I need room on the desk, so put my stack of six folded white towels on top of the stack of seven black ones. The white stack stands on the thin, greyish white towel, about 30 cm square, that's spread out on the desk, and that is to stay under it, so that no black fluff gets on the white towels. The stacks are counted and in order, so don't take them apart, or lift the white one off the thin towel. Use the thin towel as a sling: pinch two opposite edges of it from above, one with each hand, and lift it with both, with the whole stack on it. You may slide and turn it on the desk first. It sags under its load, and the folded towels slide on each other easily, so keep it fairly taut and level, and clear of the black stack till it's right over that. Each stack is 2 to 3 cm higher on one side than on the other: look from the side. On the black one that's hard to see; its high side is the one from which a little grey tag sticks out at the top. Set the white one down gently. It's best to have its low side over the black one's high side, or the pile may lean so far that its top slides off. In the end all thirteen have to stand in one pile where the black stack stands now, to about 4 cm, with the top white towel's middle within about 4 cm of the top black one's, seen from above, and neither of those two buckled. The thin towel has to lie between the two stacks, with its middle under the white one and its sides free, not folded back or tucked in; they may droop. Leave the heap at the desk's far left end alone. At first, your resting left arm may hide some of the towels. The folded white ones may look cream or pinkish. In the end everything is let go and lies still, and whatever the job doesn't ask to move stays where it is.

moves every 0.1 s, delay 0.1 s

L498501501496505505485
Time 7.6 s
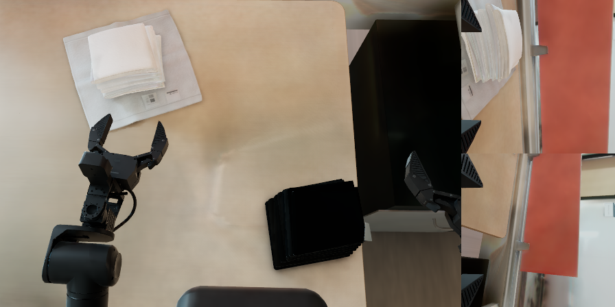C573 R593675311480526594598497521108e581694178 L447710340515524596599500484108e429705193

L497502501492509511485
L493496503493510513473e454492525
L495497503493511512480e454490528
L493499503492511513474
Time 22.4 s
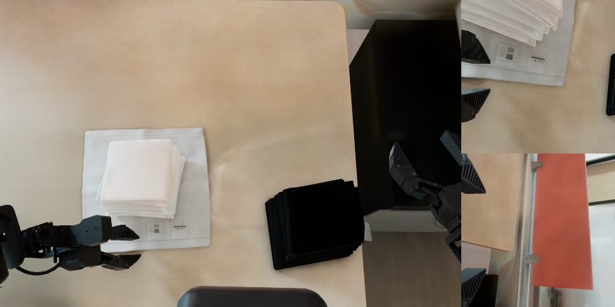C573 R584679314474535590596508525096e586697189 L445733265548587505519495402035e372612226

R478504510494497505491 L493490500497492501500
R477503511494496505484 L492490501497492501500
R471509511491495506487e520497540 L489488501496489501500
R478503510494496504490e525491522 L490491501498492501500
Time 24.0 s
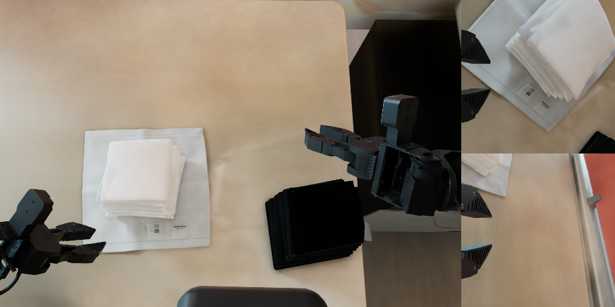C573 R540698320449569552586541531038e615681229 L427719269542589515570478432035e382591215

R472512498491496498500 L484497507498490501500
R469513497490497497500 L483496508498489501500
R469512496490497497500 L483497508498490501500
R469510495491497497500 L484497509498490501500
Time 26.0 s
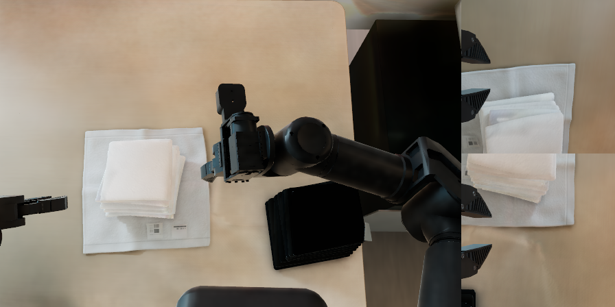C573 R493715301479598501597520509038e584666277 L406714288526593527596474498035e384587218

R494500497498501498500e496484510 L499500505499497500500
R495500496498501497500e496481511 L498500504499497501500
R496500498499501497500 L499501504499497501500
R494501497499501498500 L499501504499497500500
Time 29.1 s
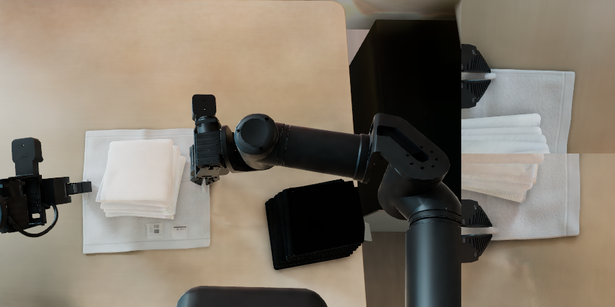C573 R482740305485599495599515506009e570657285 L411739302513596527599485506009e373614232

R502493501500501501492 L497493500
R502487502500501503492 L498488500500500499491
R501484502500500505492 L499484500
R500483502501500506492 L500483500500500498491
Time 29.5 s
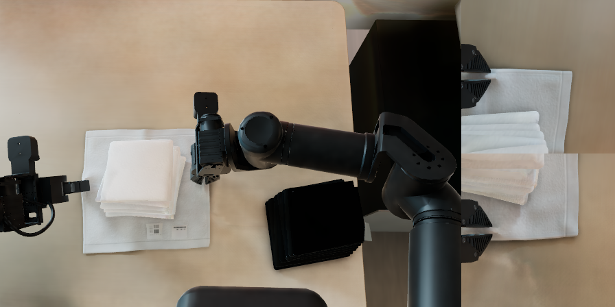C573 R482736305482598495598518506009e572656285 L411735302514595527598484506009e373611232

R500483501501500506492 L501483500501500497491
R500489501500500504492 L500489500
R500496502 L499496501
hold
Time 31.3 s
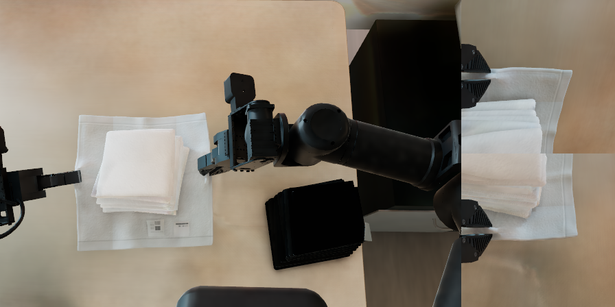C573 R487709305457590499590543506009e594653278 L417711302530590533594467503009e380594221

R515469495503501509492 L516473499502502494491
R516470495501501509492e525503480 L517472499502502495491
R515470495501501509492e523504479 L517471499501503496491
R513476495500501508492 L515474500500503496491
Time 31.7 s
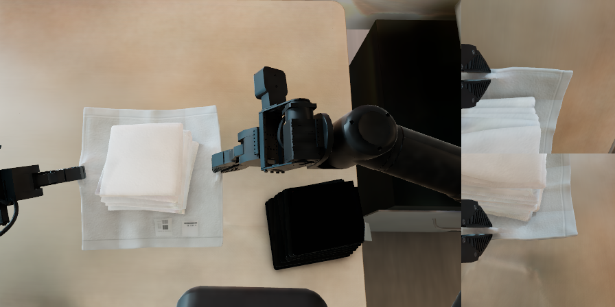C573 R493697303446584501584554506009e605652272 L423700301538586534592460500009e382590216

R511479496500501507492 L512478500500502497491
R508484497501501505492 L508484501501501498491
R506488497501500504492 L507488501501501498491
R502493497 L506494499
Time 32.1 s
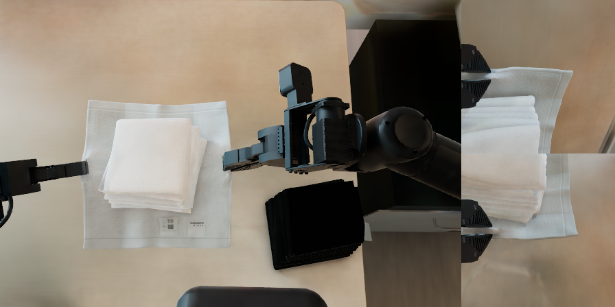C573 R498689302439579502579561505009e612651266 L427692301542585533590456498009e384587214

R500498499e500505498 L503497500
R498499499e498506500 L502498500
R498499498 L502499500
R499499499
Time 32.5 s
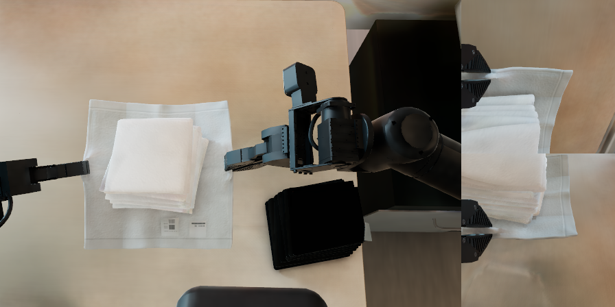C573 R498688302438578502578562505009e613652265 L428691301543584533590456497009e385587213

hold
hold
hold
hold
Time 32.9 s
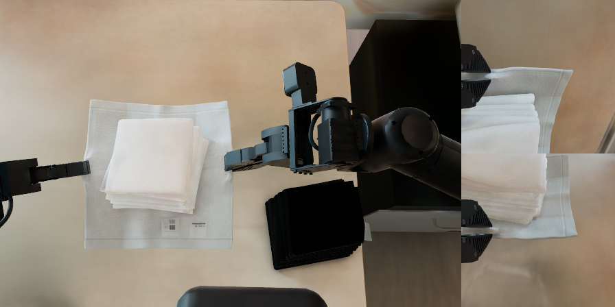C573 R498688301438578502578562505009e613652265 L428691301543584533590456497009e385587213

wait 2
R501500498 L502500500
R503500498 L504500500
R508500497500502500492 L507500500500501500491
R510500496 L509500500500502500491
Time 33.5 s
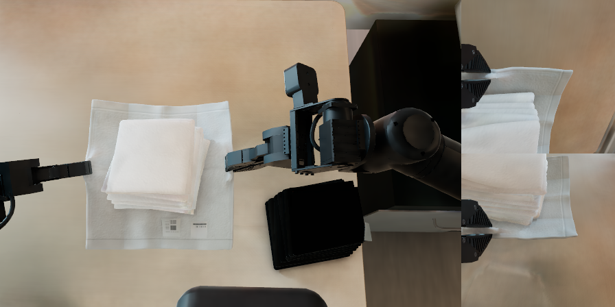C573 R499688301437578503578562505009e614651264 L429691301543584533589455497009e384587213

R513501494500502500492 L513501500500502500491
R515501494500503500492 L515501500500502500491
R519501492499503499492e513501482 L518501499500503500491
R520500491499503499492e514500479 L520501499499504500491
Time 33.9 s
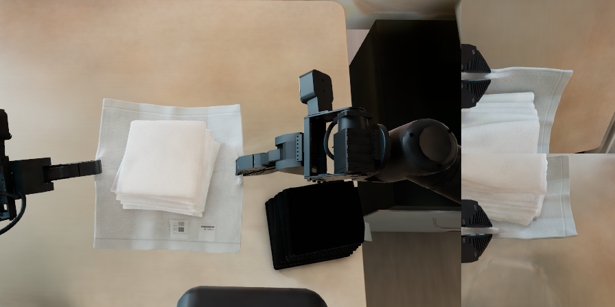C573 R504688299438578505578562503009e618650259 L435691302544584532589455494009e384588215

R521501491500504500492 L521501499499504500491
R521501490500504500492 L521501499500504500491
R522501490500504500492 L522501499500504500491
R521501490500505500492 L522501500500504500491
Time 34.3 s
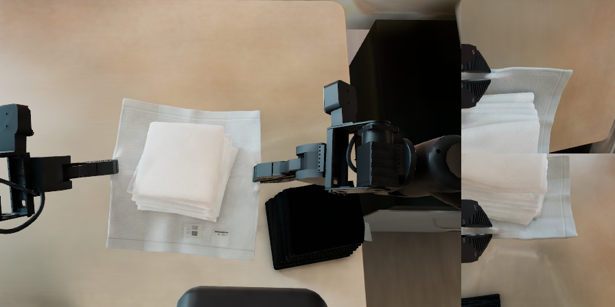C573 R513688295438578508578563499009e625647250 L443690302546584529589455489009e383589219

R521502490500505499492 L522501500500504500491
R521501489499504499492 L522502499499505500491
R521501489499505500492 L522501499499505500491
R521501489500505500492 L521501500500505500491
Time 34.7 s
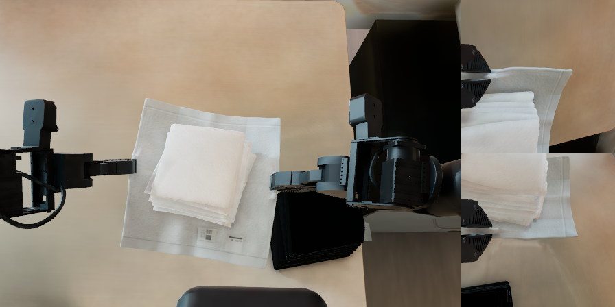C573 R521688291438578511578563494009e631641239 L452691302548584526588455483009e382591225

R521502488500505499492 L521501500500505500491
R521501488500505499492 L522502500499505500491
R521501488500506499492 L522502500500505500491
R521501488500506499492 L521501501500505500491
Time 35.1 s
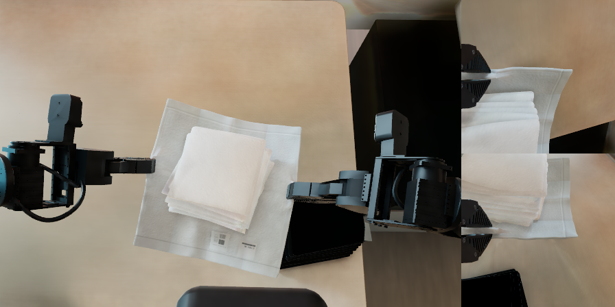C573 R529688287439578516577563489009e635631226 L461691303549584523586455477009e383592232

R521502487499506499492 L522501499499505500491
R521502487499506499492 L522502500500505501491
R520502487500506499492e493465466 L522502500500506501491
R520502486500506499492e490464466 L522501500499506500491
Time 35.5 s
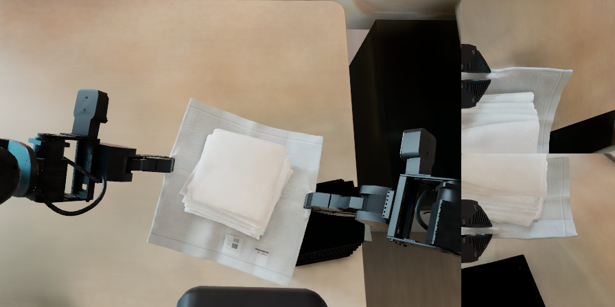C573 R537688282440578521576563482009e635620212 L471691303551584519585456470009e386591239

R521503486499507499492 L523501500499506500491
R520502486499507499492 L523502500500506500491
R520501486500507499492 L523501501500506500491
R519501486500507499492 L523501501500506500491
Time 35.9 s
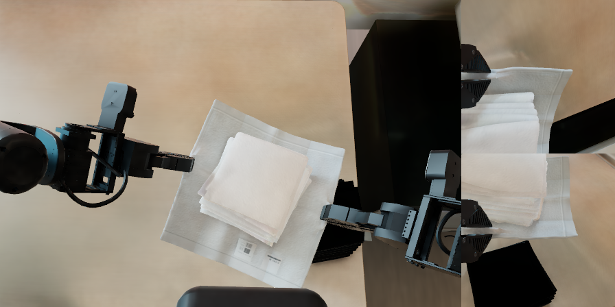C573 R544688277443578526574563475009e630607198 L480691303552584514582455463009e391590248

R519501486499507499492 L524501501500507500491
R518501486500507500492 L524501500499507500491
R518501485500507500492 L524501500499507500491
R518501485499508500492 L524502500500507500491
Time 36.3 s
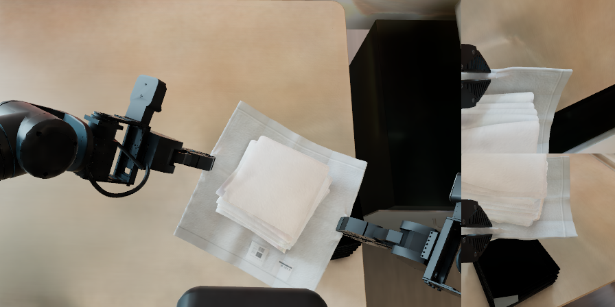C573 R551688271445578531571563469009e622600184 L490690304554584509577455455009e399588256

R517500485500508500492 L525502500500507501491
R517500485500508499492 L525501500500507501491
R517500485500508499492 L525501500500507500491
R516500485500508500492 L525501500499507500491
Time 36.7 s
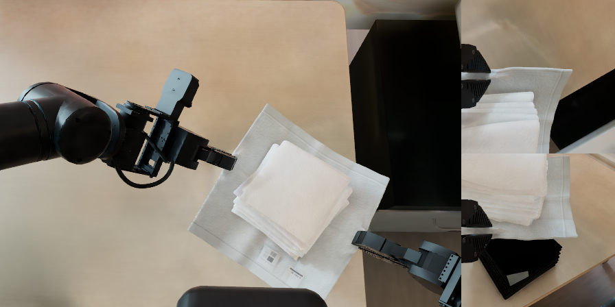C573 R558688265449578536568562461009e612596172 L501691304554584504572456447009e408587263

R516501485500509500492 L526501500499508500491
R516501485500509500492 L527501500500508500491
R515500485500509500492 L526502500500508500491
R514500485500509500492 L526501500500508500491
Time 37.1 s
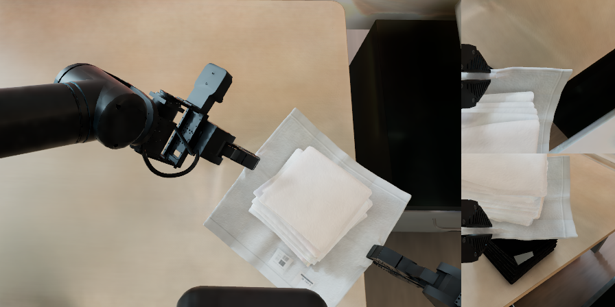C573 R565688259454578542563562454009e599594161 L512691304554584497566455439009e417588269

R513500487500508500492 L524501500500507500491
R511500488500508500492 L522501500500506500491
R510500490500506500492 L517501500500505500491
R508500492500505500492 L514500500500504500491
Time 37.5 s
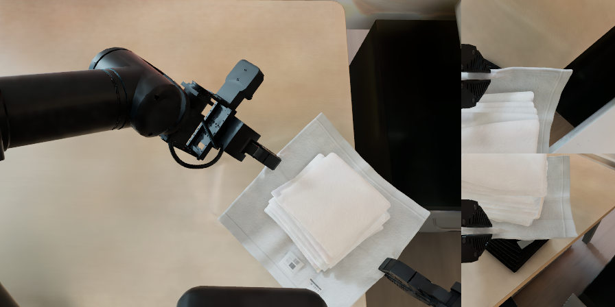C573 R569688253458578546558562447009e588594154 L521691304554584492559455433009e426589274

R506505494500504500492e490515488 L511505501500503500491e504513511
R505510496500504500492e496520488 L508511501500502500491e501518512
R502510499 L504514500
R501510500 L501513501499500500491
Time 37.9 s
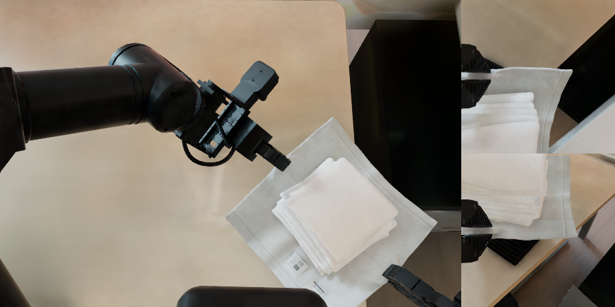C573 R571691251461579548555562444009e584598150 L526693304553584489556456430009e428593278

R501510501500500499492 L499514501
R500510501 L499514501499500500491e494517509
R500510500499500500492 L498514501e493518509
R500510500e508513497 L499513500498500499491
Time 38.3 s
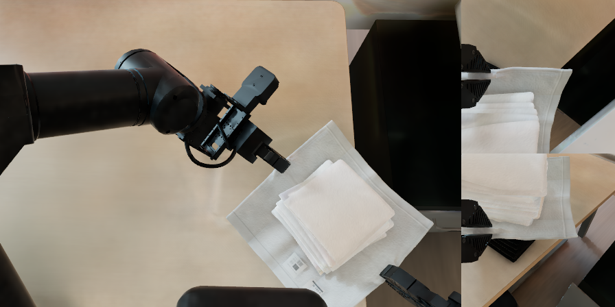C573 R571695251461579548556561444009e586601150 L526698304553584489556455430009e428598280

R501511500e506514496 L499513501
R501510502500501499492 L499513502
R501510500 L498514502499499499491
R500510500 L498515501e494516506
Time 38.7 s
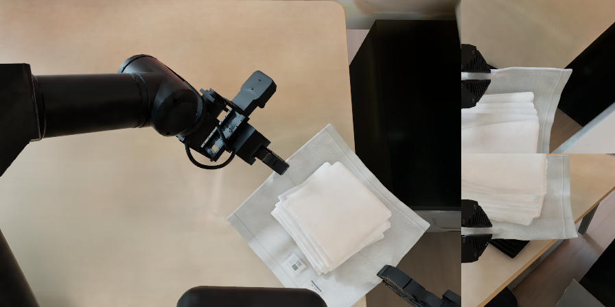C573 R572699251463580547556560443009e589605149 L526703304554583488555454430009e427602283

R501512499 L497516502e494517506
R502512499500500499492 L498514501
R501508499 L498510501
R500506500 L498509501
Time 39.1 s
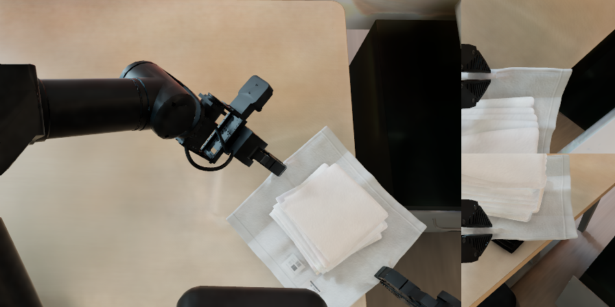C573 R572704250463580547557559443009e591608149 L526708305555583488555453431009e426607284

R500507500e501511497 L498509500499500499491
R500507499e500511497 L498509500
R500505500 L498507500
R500505500 L498507500
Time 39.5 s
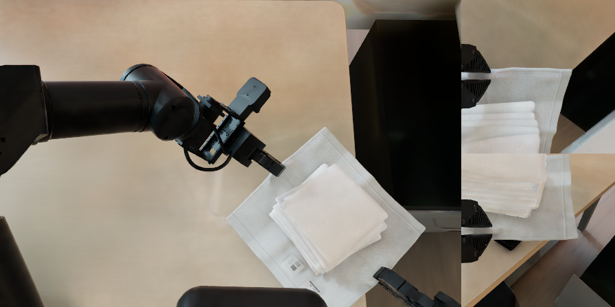C573 R572706250464580547557559443009e591611148 L525711305556582487554453431009e426609285

R501506500 L498508500e494510502
R501505500 L498507500500499500491e494510502
R500502500 L499503499
L500501498
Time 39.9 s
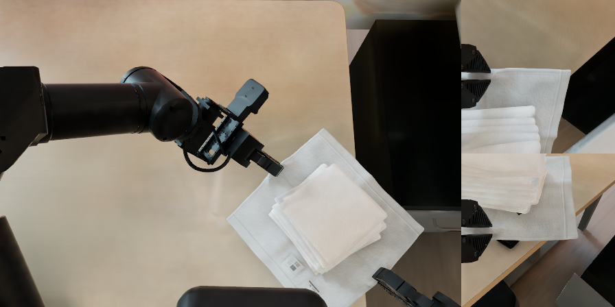C573 R572708250463580547557559443009e592612148 L525713306556582488555453431009e425612286

hold
hold
hold
hold
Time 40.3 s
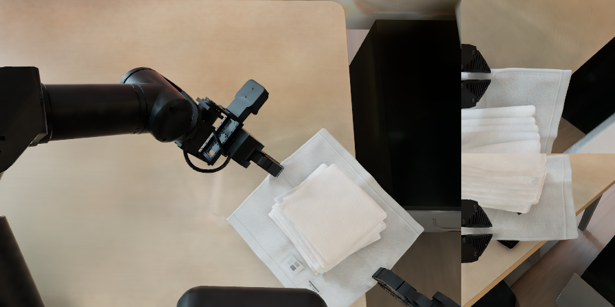C573 R572708250463580547557559443009e592612148 L525713306556582488555453431009e424612286

hold
hold
hold
hold
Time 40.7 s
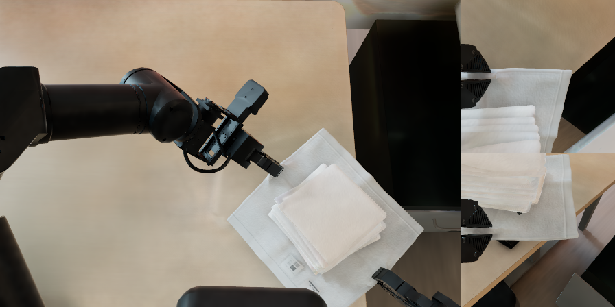C573 R572708250463580547557559443009e592612148 L525713305556582488555453431009e424612286

hold
R500500500500501500520 L500500500500500500519
R500500500500501500520 L500500500500500500519
R500500500500500500517 L500500500500500500516
R500500500500500500507 L500500500500500500507
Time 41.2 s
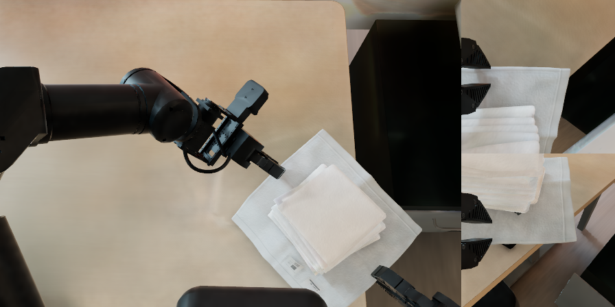C573 R572708250464580547557559443024e592612148 L525713305556582488555453431023e424612286

hold
hold
hold
hold
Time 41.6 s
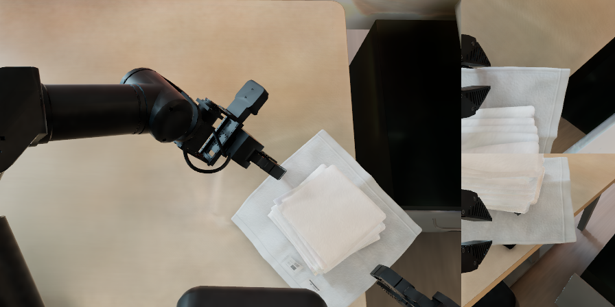C573 R572708250464580547557559443028e591612148 L525713305556582488555453431027e424612286

R506497496 L494497505
R512494491 L489494510
R524489490 L483488516
R528486491 L480485516
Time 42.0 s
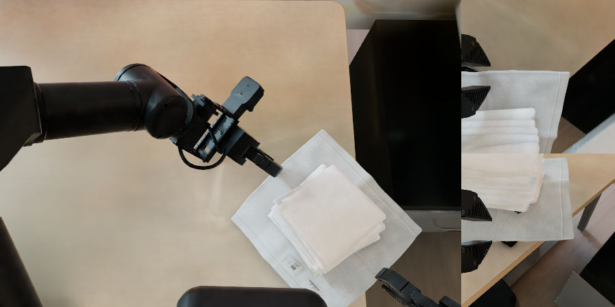C573 R575706248463580548556560443028e590610148 L522712307556582487554452431027e423611285

R527488493 L482485515
R529480492 L480478516
R534470490 L476470518
R525481493e496481507 L485479515
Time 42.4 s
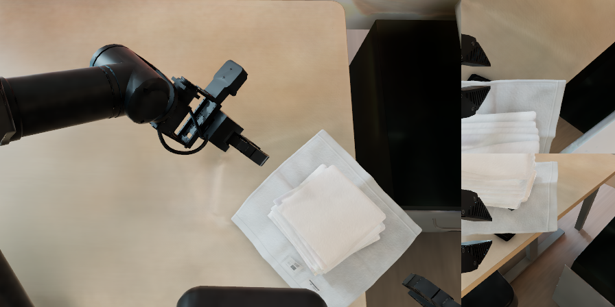C573 R586698245462580548556560443028e588604149 L514704312556582487554452431027e419607282

R510495498e499490504 L495493507
hold
hold
hold
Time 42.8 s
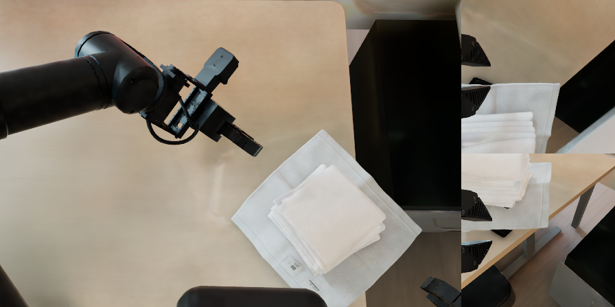C573 R590695244464580547557559443028e587600150 L511701314556582488555452431027e417605281

hold
hold
hold
hold
